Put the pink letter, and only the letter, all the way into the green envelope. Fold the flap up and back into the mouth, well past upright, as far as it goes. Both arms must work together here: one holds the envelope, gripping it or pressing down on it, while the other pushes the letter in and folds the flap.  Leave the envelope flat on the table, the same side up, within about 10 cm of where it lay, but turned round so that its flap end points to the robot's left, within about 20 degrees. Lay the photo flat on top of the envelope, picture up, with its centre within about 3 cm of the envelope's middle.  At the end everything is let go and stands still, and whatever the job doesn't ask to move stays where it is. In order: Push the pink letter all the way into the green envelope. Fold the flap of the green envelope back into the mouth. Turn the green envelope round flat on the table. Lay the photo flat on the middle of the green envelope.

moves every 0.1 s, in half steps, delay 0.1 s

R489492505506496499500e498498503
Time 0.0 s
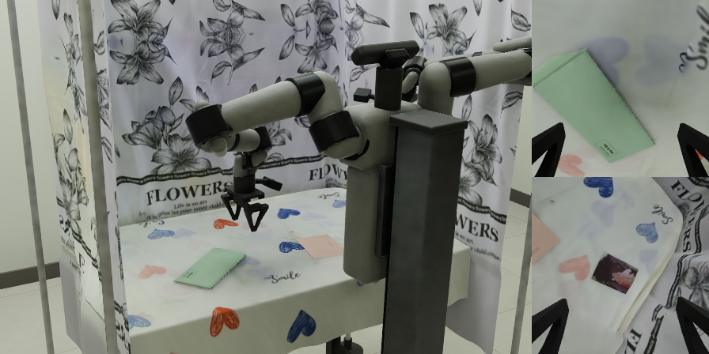C519 R578632728468582548539466585089e657568661 L486680672500600501556501417089e470592596

R463476516520482499500e491492513
R429448530538464497500e481484521
R400426527553450493500e470472523
R385412514561440485500e461458519
R384406501567438480500e454450508
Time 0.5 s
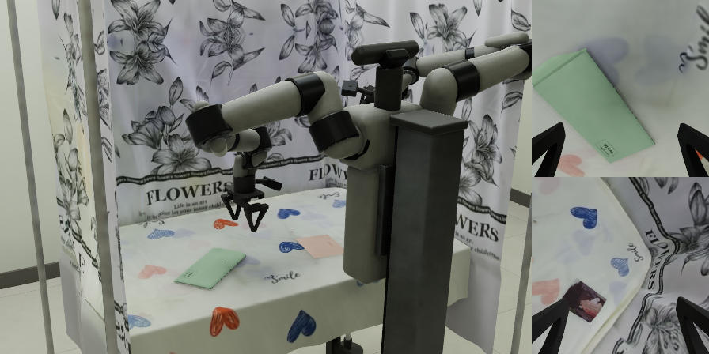C519 R564621734457567561516440578089e653565664 L486680672500600501556501417089e470592596

R399418489562442476500e455450496
R424444480547454476500e462458489
R454466486529472481500e473472489
R481490492511488491500e489488495
R497504498
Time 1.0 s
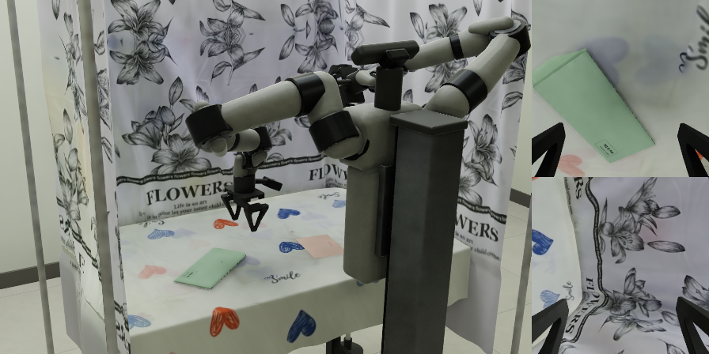C519 R544605732442548566480413546089e645556664 L486680672500600501556501417089e470592596

R503508499
R503506499
R501506498
hold
hold
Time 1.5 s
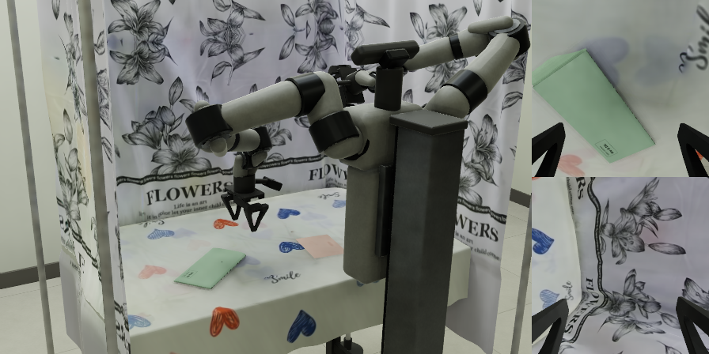C519 R544605732442549565479414546089e644555664 L486680672500600501556501417089e470592596

R497502501e498498503
R491506503502494497500e492496509
R479514505504488491500e483490515
R469526503506480484500e472484527
R460540499506474480500e462482535
R453552498508468477500e455482542
R448568491507462471500e445482550
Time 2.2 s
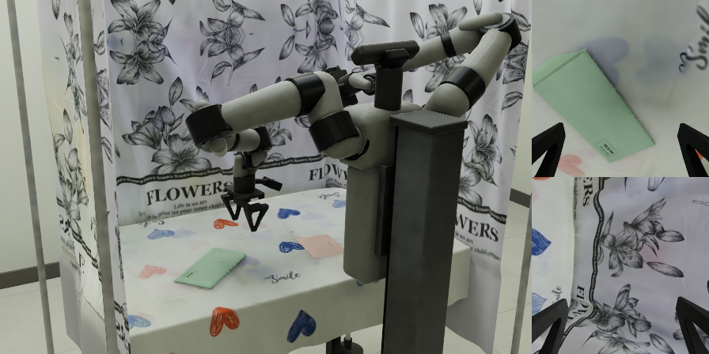C519 R537609733437551559463414535089e639553669 L486680672500600501556501417089e470592596

R447584481506456466500e439486555
R448598470507450461500e432490558
R452612460506444458500e426498563
R460626449503440456500e420506564
R473636441502438453500e418514565
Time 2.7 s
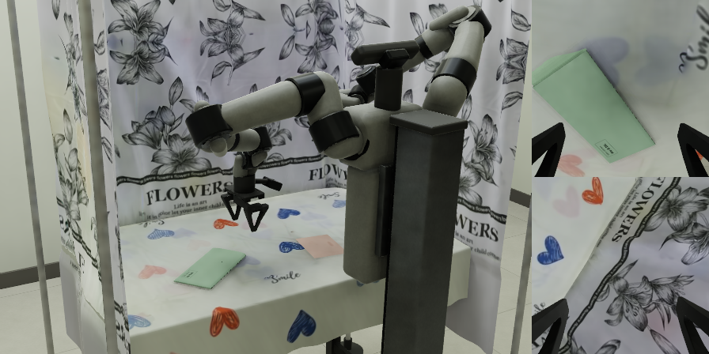C519 R524630727435567536429429505089e623550682 L486680672500600501556501417089e470592596

R486642431501434452500e414522563
R501644426501432452500e415530558
R515640428502432453500e417536555
R526634429502434453500e419542549
R534624431504434455500e422546544
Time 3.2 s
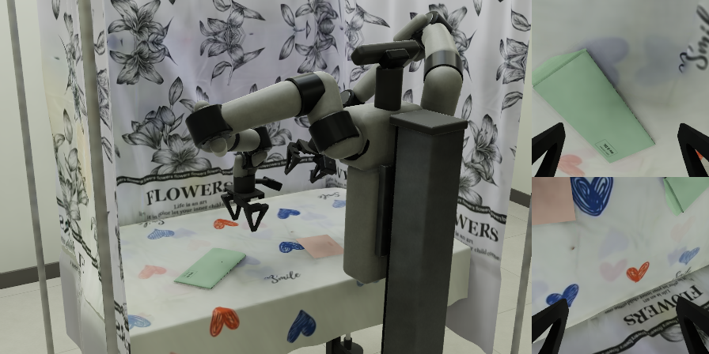C519 R523663712456589507418463456089e604556696 L486680672500600501556501417089e470592596

R539612439504436459500e427548537
R539600449503440463500e432550529
R538586458505446467500e438548524
R535574466506452473500e447544517
R529560471506458477500e455540513
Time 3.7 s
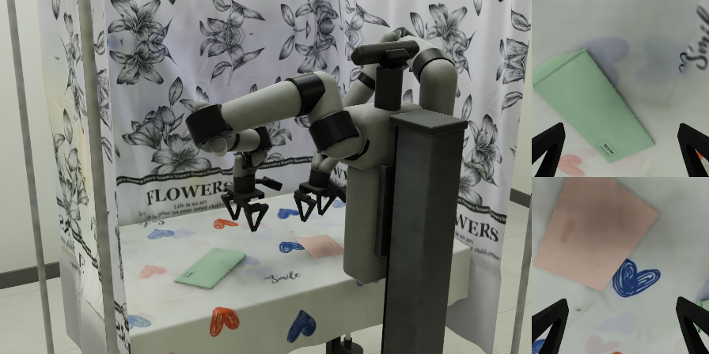C519 R533688701487599498444491418089e588567704 L486680672500600501556501417089e470592596

R521546480504466483500e464534510
R513534485502474487500e474526507
R508520488500484493500e483516503
R501510491499494497500e492508502
R498504492
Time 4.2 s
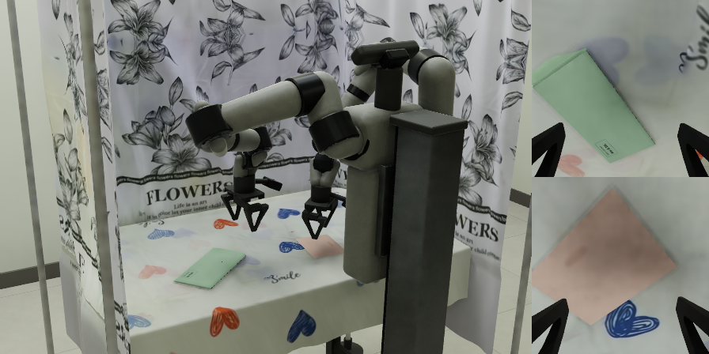C519 R537696698499600501464500407089e581573705 L486680672500600501556501417089e470592596

R500502493
R500502493
R499502494
R499502494
R499502494
R499502494
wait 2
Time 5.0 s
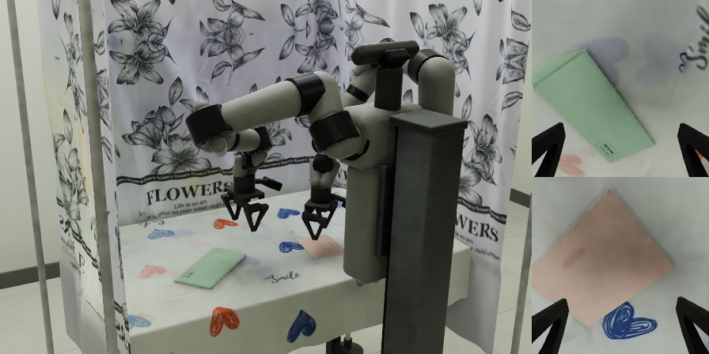C519 R537697698499600500464500407089e580573705 L486680672500600501556501417089e470592596

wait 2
L474506485500494500500
L448512470498488499500
L438516460498484499500
L438518460498484499500
L440518460498484499500e512474479
L447514467498486499500e511478488
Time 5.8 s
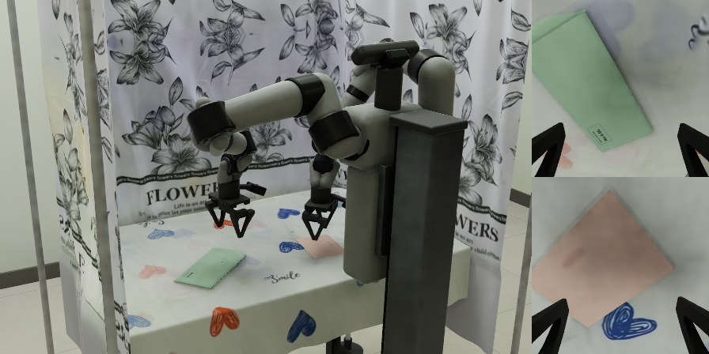C519 R538697698499600500464500407089e580573705 L475683665501600500563499423089e471589590

L447510471498486499500
L439510476502484501500
L454512476499486502500
L463518473498486499500
L462520474499484497500
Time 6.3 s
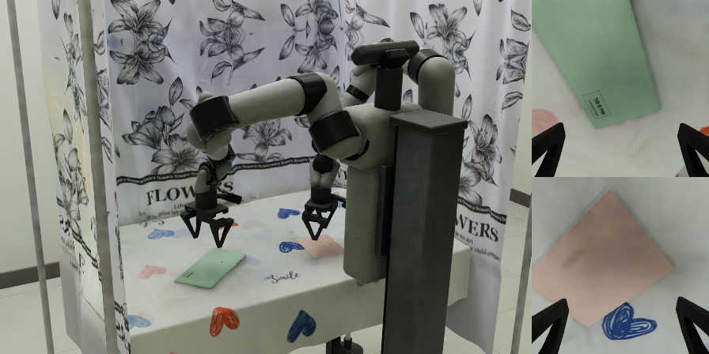C519 R537697698499600500464500407089e580573705 L462686657502600498572497431089e473586587

L450524471498480499500
L454524469497480498500
L477516484499488497500
L482516488501488498500
L479518488501486498500
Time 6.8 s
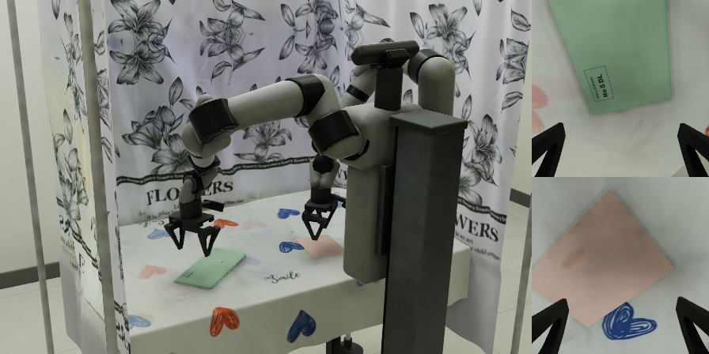C519 R537697698499600500464500407089e580573705 L453690652504600497581495442089e472587587

L479516488498488499500
L487516491498488499500
L492516497499488497500
L491518496500488500500
L495514497500492500500
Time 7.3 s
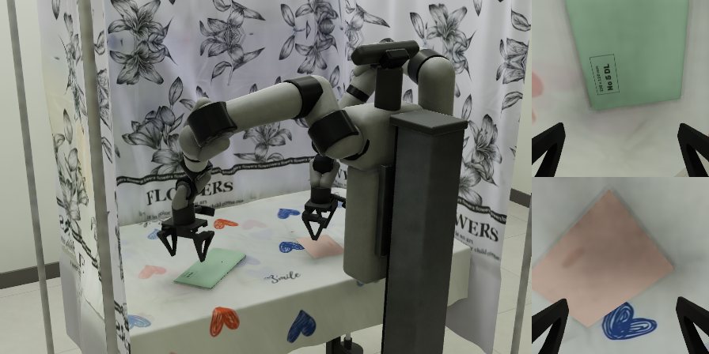C519 R537697698499600500464500407089e580573705 L449694649506600497587494450089e472589588

L498512499498492499500
L497512501498490499500
L497512501500490500500
L498514499500490500500
L497512498500492500500
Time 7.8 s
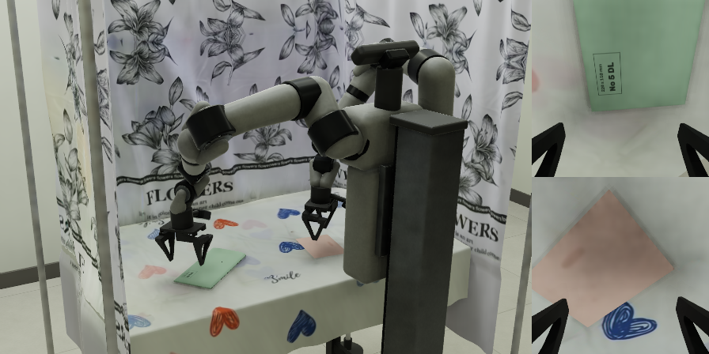C519 R537697698499600500464500407089e580573705 L449696649507600497590493457089e471591589

L497508501
L500504500
hold
hold
R495516482500500500460 L507530504
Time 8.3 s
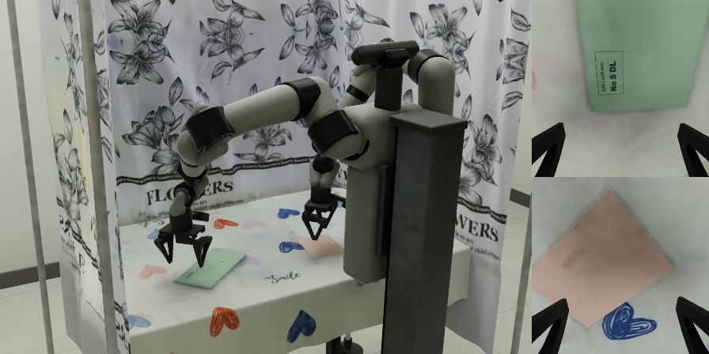C519 R537697698499600500464500407089e580574706 L448697649507600497591493459089e471592589

R491530467500500500460 L511556505500498500500
R495528465498500499460 L518556502
R497532476498500499467e510544524 L513534499
R498536489500500500483e517550526 L503516499
R502538487497500501495 L498512499
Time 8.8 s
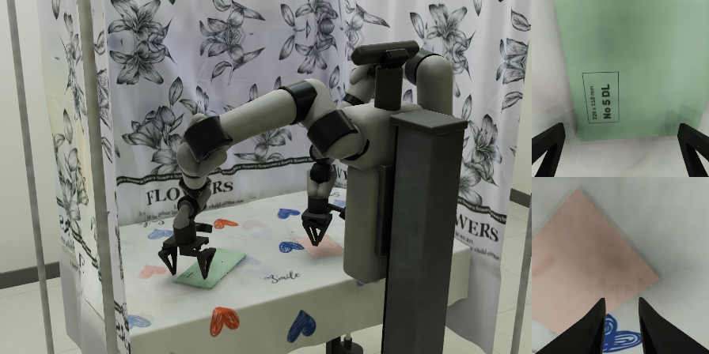C519 R535703692499600501465500407024e578579708 L450706649507600497591492460089e469598592

R507522500 L500508500
R503514507 L506506499
R502514508e515524513 L509506497
R504518505e519528515 L516506494
R504516501 L519504493
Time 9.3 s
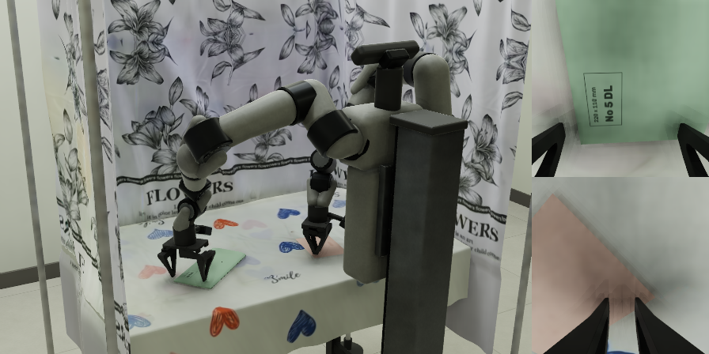C519 R535708690499600500465499406021e580586710 L450707649506600498591494460089e469599592

R507510504 L513502492
R506506506 L505504489
R507506504 L505508489
R507508504e518516510 L509510490
R507508504e519520511 L509512490
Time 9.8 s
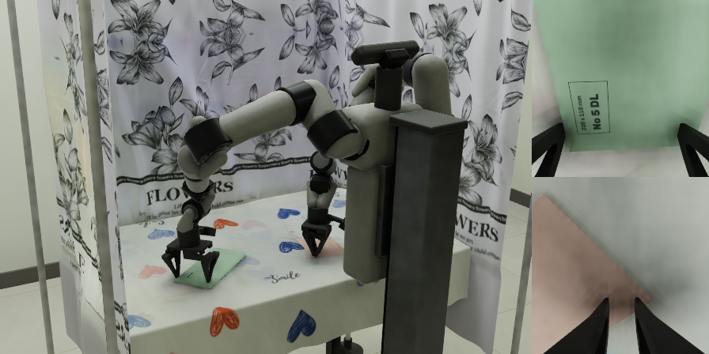C519 R535709690499600499465499406021e581588712 L453708649506600498591494460089e469599592

R511510505 L512514489
R512510503 L512512489
R512510503 L509512487
R512508503 L509512487
R512510503 L511512488
R512510503 L511512488
R512508503 L511512488
R512510503 L511512488
R512510503 L511512488
R494506508501516498500 L504512501497508498500
R477504513501530498500 L498512511497518498500
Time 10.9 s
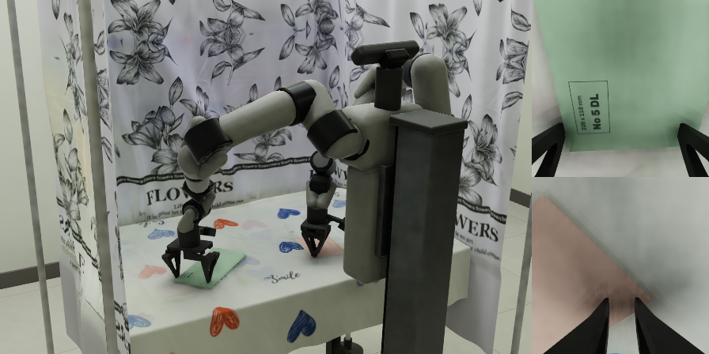C519 R534709690498600500463499407021e583590713 L453708649505600498591494459089e469599592

R462504518500540500500 L493512522498524499500
R461506519500540500500 L491510528500526500500
R461506519501538498500 L493510529498526499500
R463506519501538498500 L494510530498526499500
R463506516500538500500 L494510530500526500500
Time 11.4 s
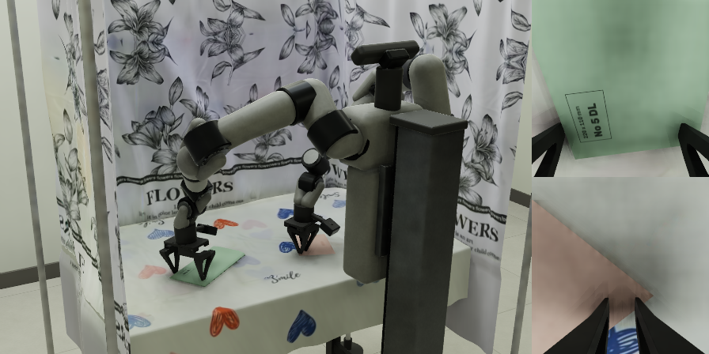C519 R524709694498600501435499424021e582595713 L449708655505600496582493444090e469601595

R462506518498538499500 L494510530500526500500
R462504520498538499500 L497510529498524499500
R463506519500538500500 L498510532499524497500
R466506518498536499500 L499510533499526497500
R465504520498536499500 L499510533498526499500
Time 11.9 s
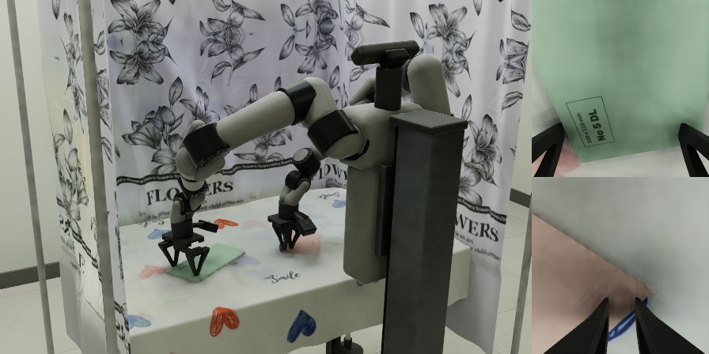C519 R514709699498600501414499450021e580599714 L446708663504600495570494428090e468603599

R468506522499538497500 L499510533498526499500
R467504521501538498500 L501512534499526497500
R467506521500538500500 L507510519499516497500
R469504520498538499500 L509510504498506499500
R473504523498538499500 L511510495
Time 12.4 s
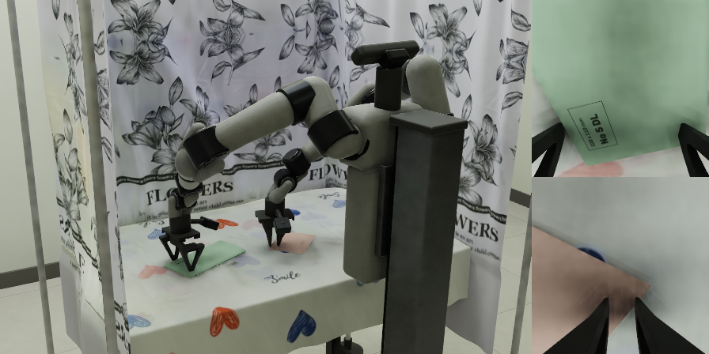C519 R505709705499600501402499481021e577604713 L444708670503600495557494418091e468606604

R473506523500538500500 L512510496
R473504523500536500500 L512512496
R477504520498534499500 L511512495
R487504513498522499500 L512510496
R489506509498518499500 L512510496
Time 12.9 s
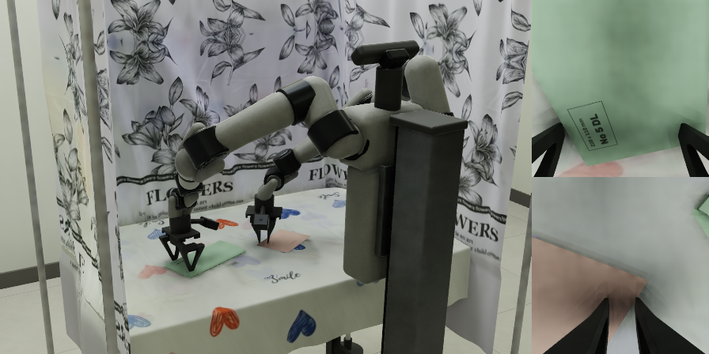C519 R498709711499600502401499512021e574609712 L444708670503600495557494418090e468606604

R489504509498520499500 L512510496
R489504512500520500500 L511512495
R494504508500514500500 L511512495
R494504506500506500500 L512510496
R491504503 L512510496
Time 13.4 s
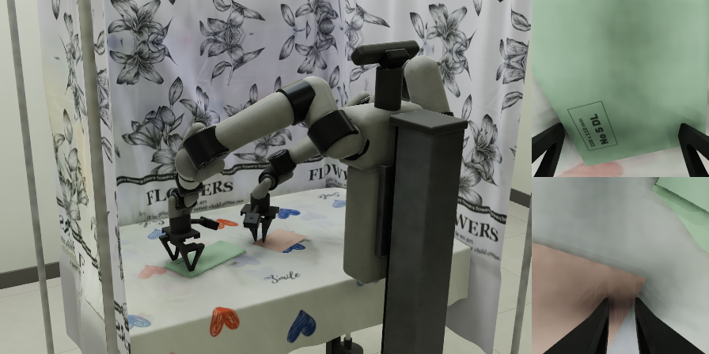C519 R495709713499600502403499525021e572611711 L444708670503600495557494418090e468606604

R492504502 L512510496
R490504501 L511512495
R492504502 L511512495
R496504499 L512510496
L512510496
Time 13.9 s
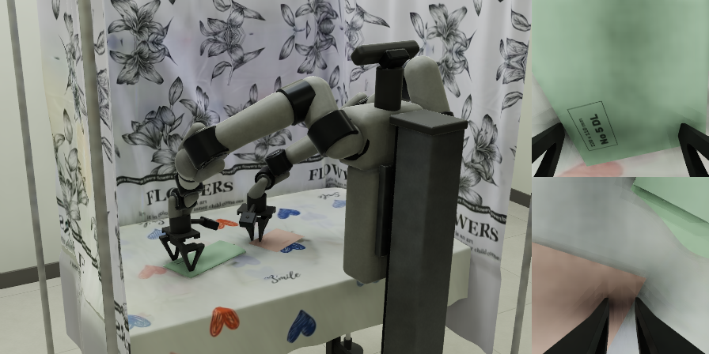C519 R492709714499600501404499527021e570611710 L444708670503600495557494418090e468606604

L512512496
L512512496
L512510496
L512510496
L512512496
L511510495
R502498501 L507510500497500498500
R500494500 L504512505497496498500
R502480501 L501510510498492499500
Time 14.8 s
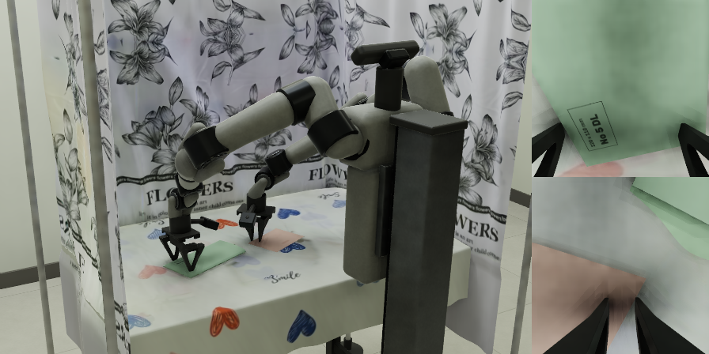C519 R492709714499600501404499526021e570611710 L444708671503600495558494419090e468606604

R501468503 L499510509499490497500
R514474505500486500500 L498512506499490497500
R531486511502470501500 L498512506497490498500
R541496511503462499500 L499512504497490498500
R537498513503462499500 L501512506498490496500
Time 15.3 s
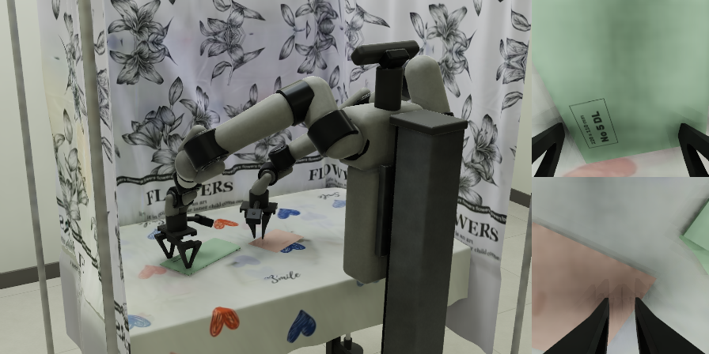C519 R496706711500600499401500511021e573608712 L441708674503600496564495423090e467608607

R524494511502462504500 L504512501498494496500
R522492510502462504500 L508512496
R523494508503462502500 L510512492
R520494509503462502500 L510512492
R516496508502460504500 L510512492
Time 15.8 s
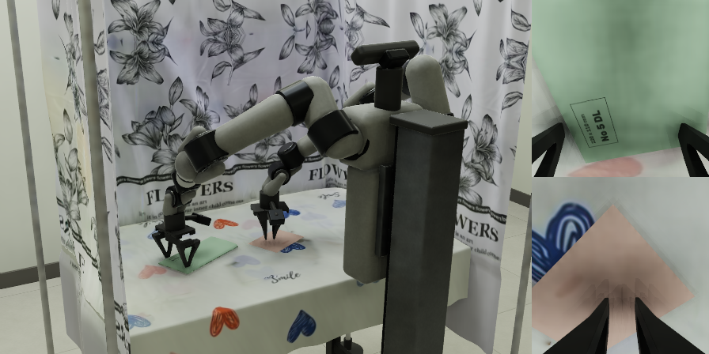C519 R503706711501600499403501477021e577604713 L440708676503600496567495426090e467609608

R515496510501460503500 L510512492
R513496513503462502500 L510512492
R509496511502462504500 L510512492
R506496506501462503500 L510512492
R504496508502462501500 L510512492
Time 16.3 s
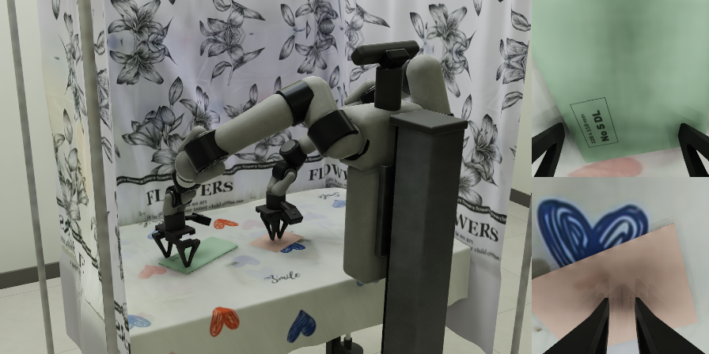C519 R507707711500600500417500444021e576602713 L440708676503600496567495426090e467609608

R499496502501460503500 L510512492
R497496501501460503500 L510512492
R496502502501476503500 L510512492
R495506504499492502500 L510510492
R496508502 L510512492
